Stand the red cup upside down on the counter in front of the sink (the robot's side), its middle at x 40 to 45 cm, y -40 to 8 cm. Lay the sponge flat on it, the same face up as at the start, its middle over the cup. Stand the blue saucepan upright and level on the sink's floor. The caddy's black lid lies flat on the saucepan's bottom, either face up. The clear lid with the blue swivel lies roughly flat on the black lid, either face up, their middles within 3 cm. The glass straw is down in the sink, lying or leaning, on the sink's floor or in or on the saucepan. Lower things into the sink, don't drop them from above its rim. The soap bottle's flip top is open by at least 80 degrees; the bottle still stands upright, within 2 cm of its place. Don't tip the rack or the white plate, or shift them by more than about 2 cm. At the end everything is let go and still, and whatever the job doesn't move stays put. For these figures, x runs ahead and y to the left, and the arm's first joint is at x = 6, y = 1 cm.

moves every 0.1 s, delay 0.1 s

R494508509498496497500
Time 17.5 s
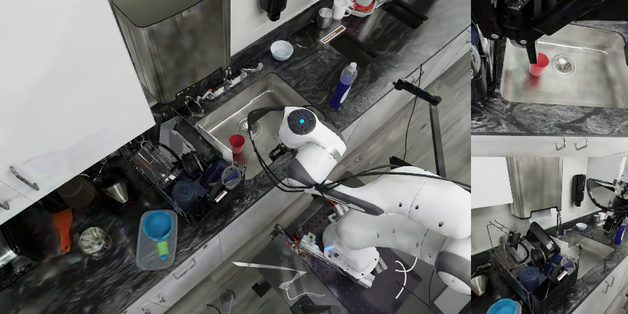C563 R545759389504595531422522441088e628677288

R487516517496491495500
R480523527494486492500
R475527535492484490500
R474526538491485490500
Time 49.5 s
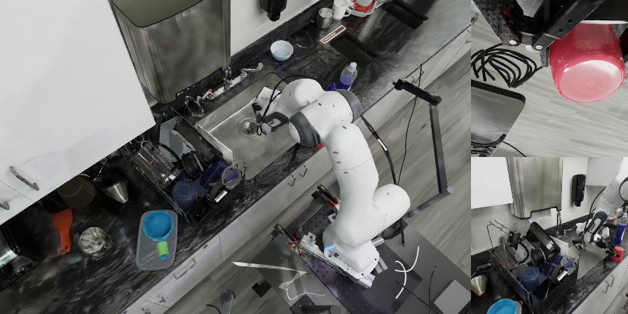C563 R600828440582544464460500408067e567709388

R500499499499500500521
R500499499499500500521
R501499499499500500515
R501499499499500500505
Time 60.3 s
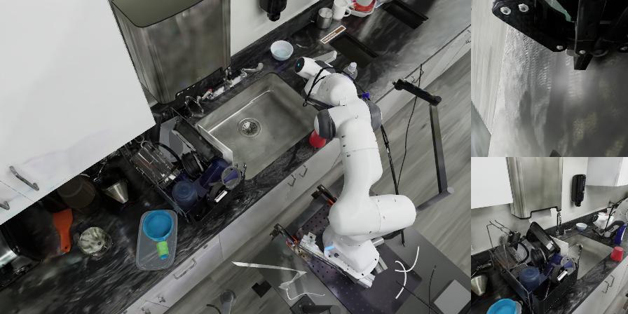C563 R642835524579559519561428468000e597741406

hold
R498501499
R498502498
R497503498
R497503497
R497503497
R497503498
R497503498
R497503498
R497503498
R497502498
R498502497
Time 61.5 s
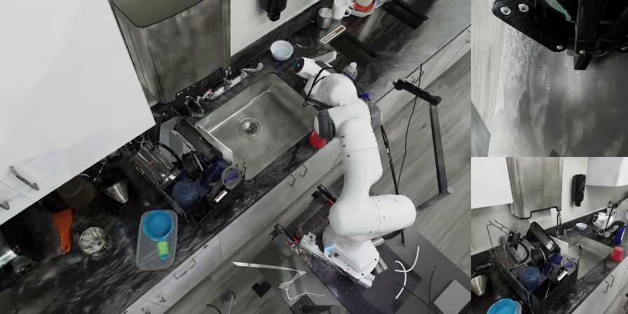C563 R642835524579558520561428468000e597741406

R498502497
R499502497
R499502497
R499502497
R495502499
R491502501
R487502502499500501500
R486502503
R486501504499501502500
R487500505
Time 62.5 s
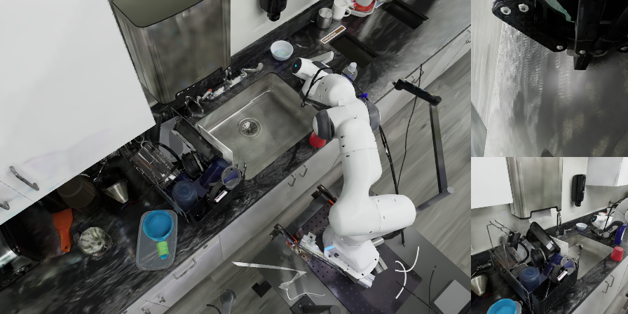C563 R638836525578559521562429468000e595741405

R487500505498501502500
R486500505
R485500505
R486500504497500502500
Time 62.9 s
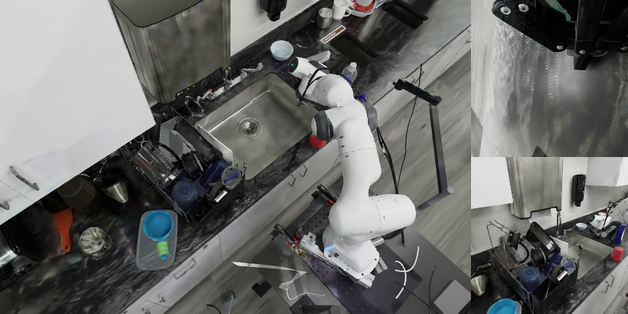C563 R633836526577560521563430468000e594743405

R488500504497499502500
R493500503497499502500
R494500502497499501500
R494500502497499501500
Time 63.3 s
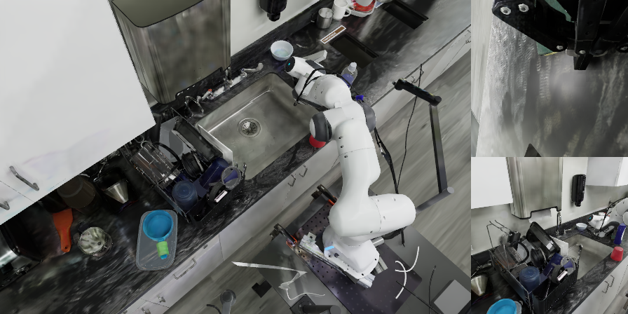C563 R630836527577560522564430468000e593744405

R492500503497499502500
R491500503497499502500
R493500503497500502500
R496500502497500501500
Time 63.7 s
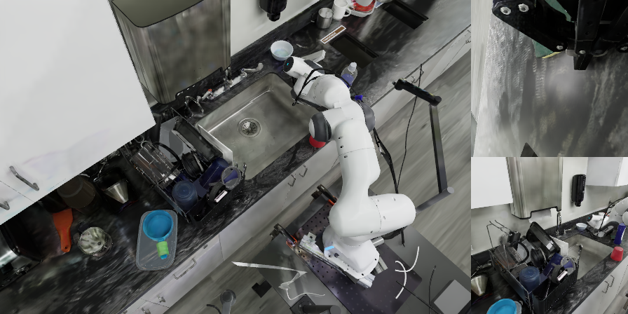C563 R627836527576561522565431469000e592744405

R499500502497500501500
R501500501497500501500
R501500501497500501500
R501500501497500501500
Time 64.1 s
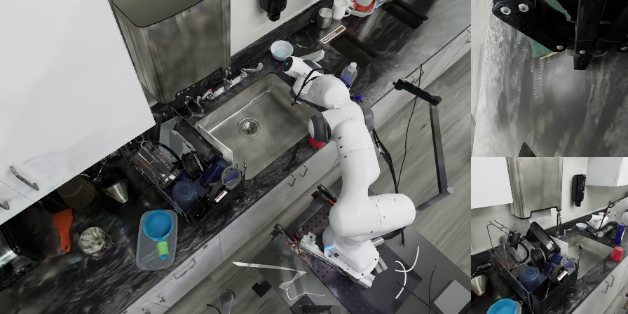C563 R627836527576561522565431469000e592745405

hold
R502500501
R503500501
R503500501
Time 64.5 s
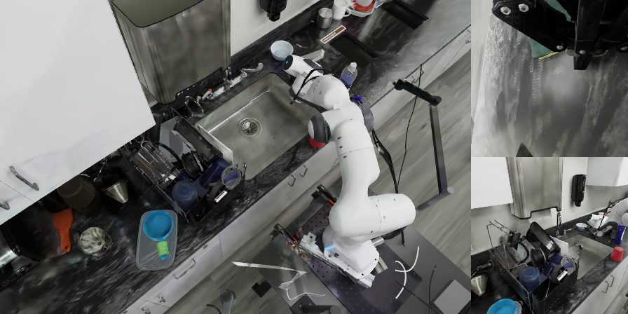C563 R626836527575562521566430471000e592746405

R503500501
R503500500
R503500500
R502500500
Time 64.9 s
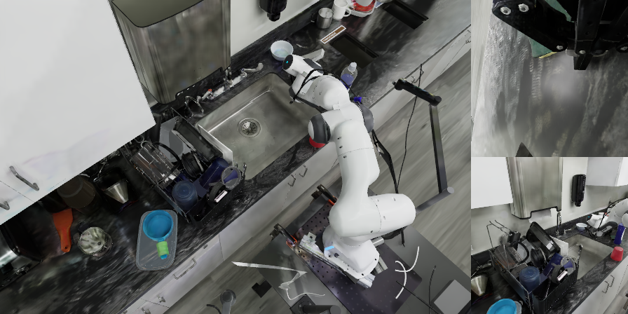C563 R627836528575562521566431471000e592746405

R504492500500502500500
R505485500500504501500
R511480497500507501500
R516477495501509501500
R521480491501509502500
R524485487501510502500
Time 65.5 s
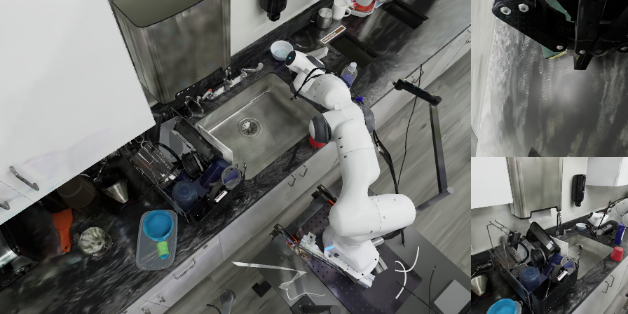C563 R630833527576564516565432466000e594746405

R526487484501510502500
R527487481501511502500
R526486480501512502500
R524486479502512502500
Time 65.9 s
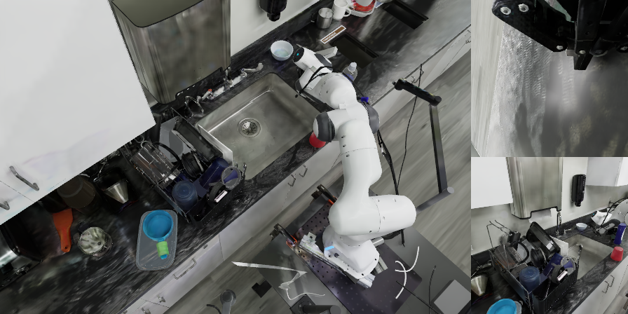C563 R640833523575565509563433460000e598746406

R516486482502510502500
R510489484502508501500
R507492485502507501500
R502495487501506500500
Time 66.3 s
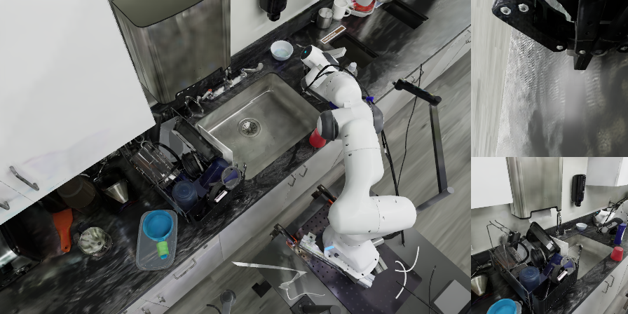C563 R646833521574567504561435456000e600745406

R499498489501505500500
R498496492501504500500
R497497494502503500500
R498499495502503499500
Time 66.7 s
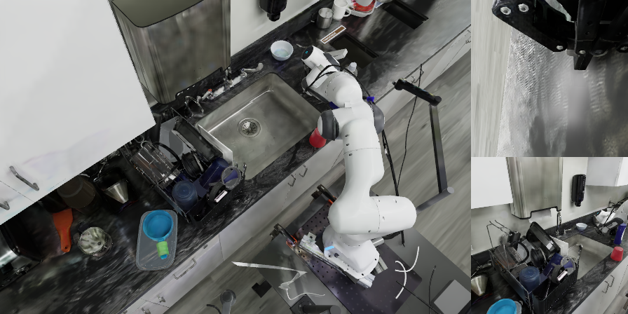C563 R646834519574567503561435455000e601745406

R498500495502503499500
R498502495502503499500
R498504496502503499500
R498503497502503499500
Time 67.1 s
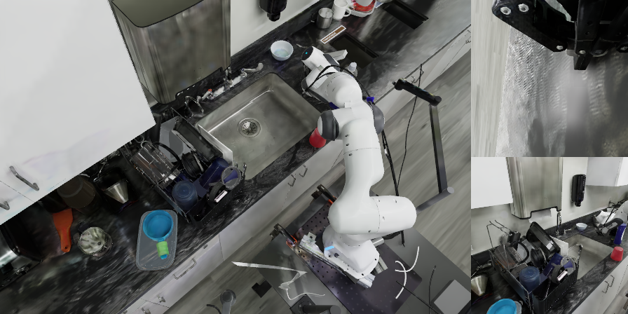C563 R646835519574567502561435455000e600745406

R498501497502502499500
R498500497502502499500
R498500497502503499500
R498500497502503499500
R498500497502503499500
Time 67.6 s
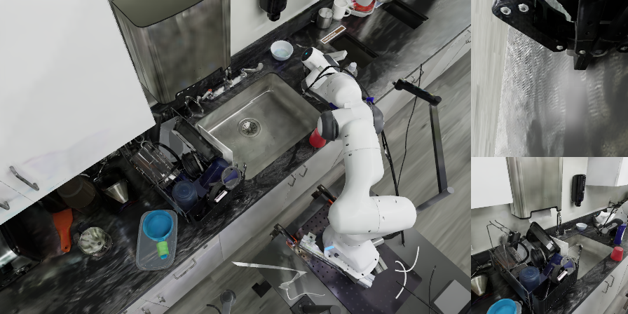C563 R646836519574567502561435455000e600746406

R498499497
R498499497
R498500498
R498500498
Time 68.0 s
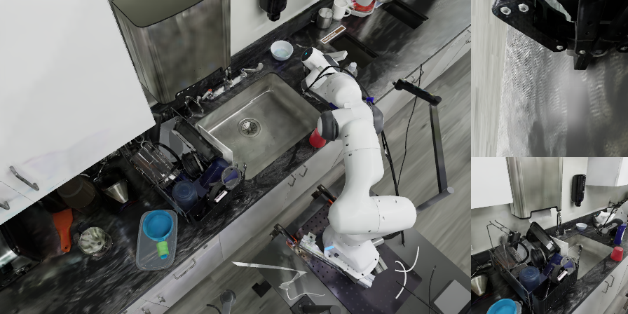C563 R646836518574567502560436452000e600746406

R498500498
hold
hold
hold
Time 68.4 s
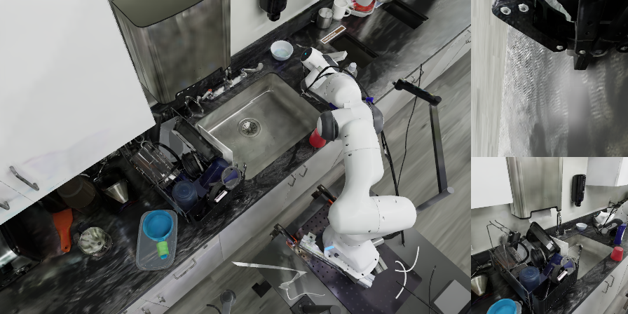C563 R646836518574567501559435452000e600746406

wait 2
R500495500496497501500
R501490500492494501500
R502488499486489501500
R504485497481486502500
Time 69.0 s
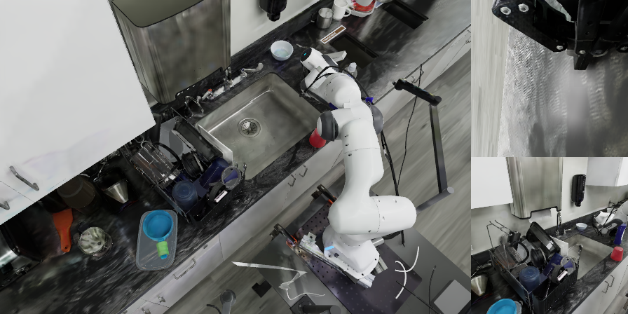C563 R646836518575567501560433456000e600746406

R505486496479485502500
R507486495477484503500
R507489496480486503500
R507491498484488502500
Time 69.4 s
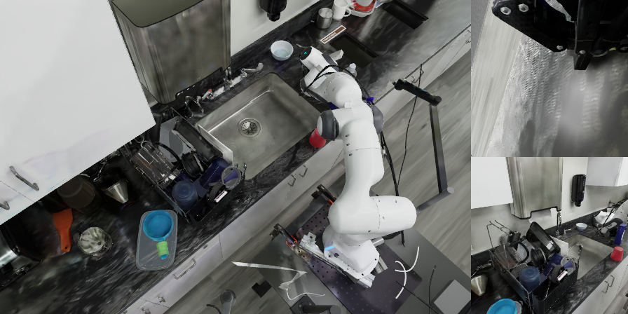C563 R646835516574567498565428477000e600745406

R506494500489492502500
R506496501493495501500
R505499502496497501500
R505502503497497501500
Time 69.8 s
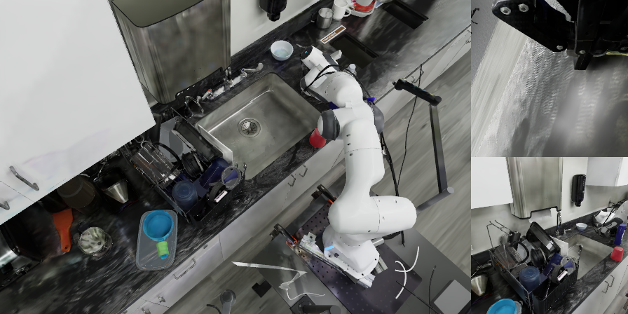C563 R646835515574567497567426488000e601745406

R505501503497498501500
R505500503498498501500
R505499504498498501500
R505499504498498501500
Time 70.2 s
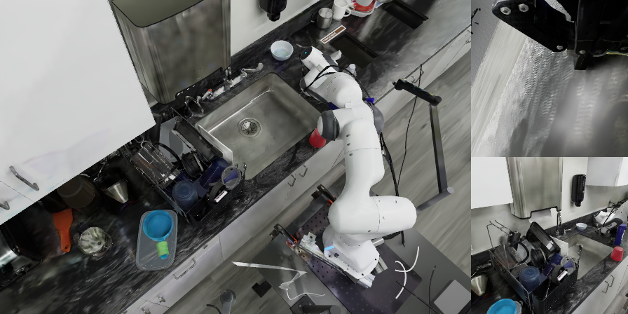C563 R646836515574567496567426489000e601746406

R505499504498498501500
R505499504498498501500
R505499503
R505499503
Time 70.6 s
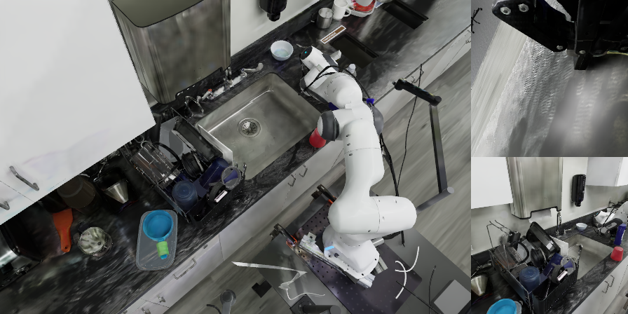C563 R646836515574568496567426491000e601747406

R504498503
R502498502
R500498502
R499498501
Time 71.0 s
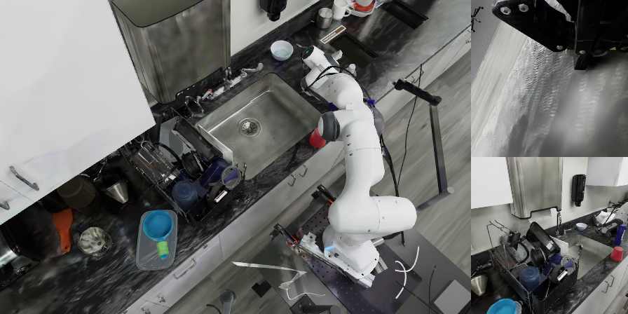C563 R647836516573568496567427491000e602748406

R499498500
R499498500
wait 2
R499496500
R499493501
R500490501
R500488501
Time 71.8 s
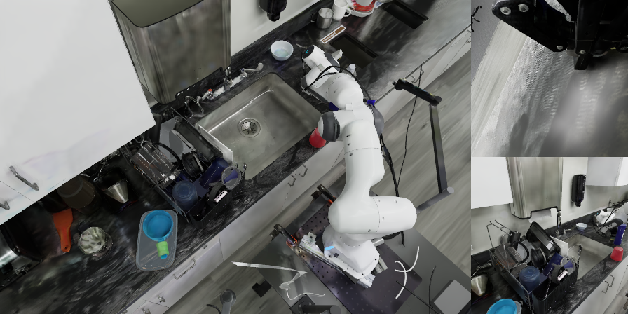C563 R647836516573568497568427491000e602748406

R500486500
R500488499
R499488499
R497488498500500500500
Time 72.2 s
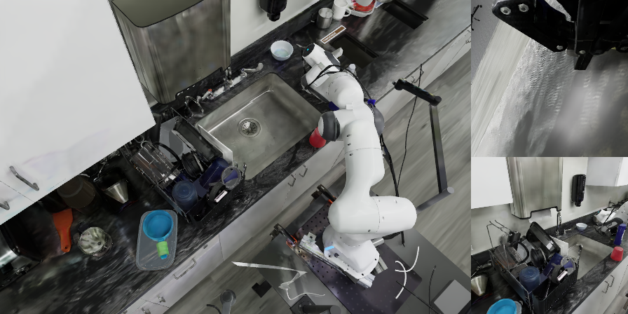C563 R647833517573568497568427491000e602747406

R496487499
R495486498501501500500
R495488497
R493491496501501500500
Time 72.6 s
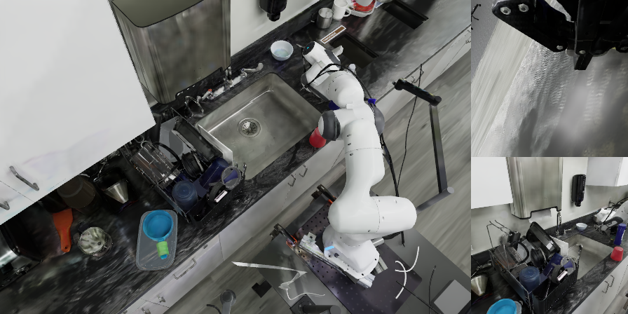C563 R646831519573568498568427490000e601746406

R491493495502502500500
R489495494503502500500
R488496494504503500500
R487497494505503500500e500478499
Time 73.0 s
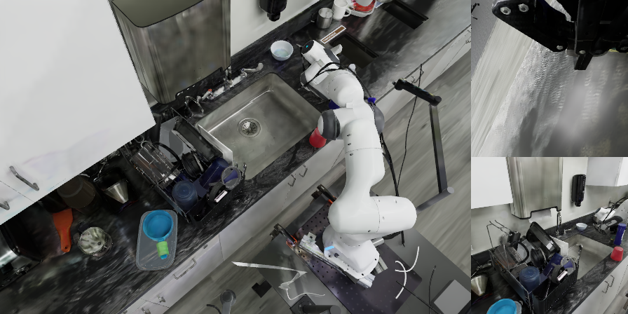C563 R644830519573569498568428489000e601745406

R488497495505503500500e501479499
R490496496505502499500
R493495495505503499500
R493495495505503499500
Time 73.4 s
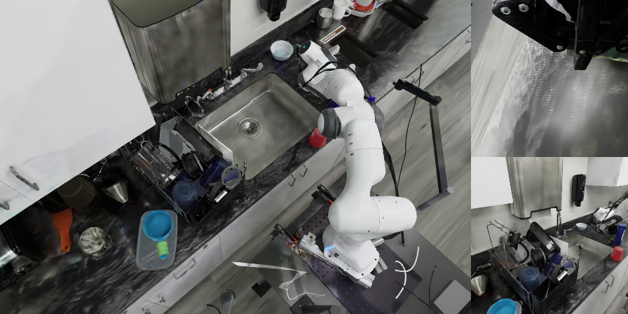C563 R640830519572570500569429485000e600743406

R493495496505502499500
R492494496505502498500
R492495497505502498500
R491495498506501498500
